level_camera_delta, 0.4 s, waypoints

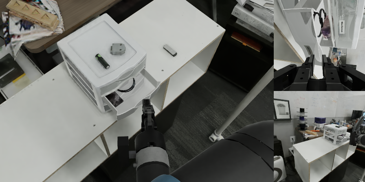R 32 675 289, -4 34 94, -1 -94 34, 14. Camera 785, 1 89 45, 100 -1 0

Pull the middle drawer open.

R507500493500500500486
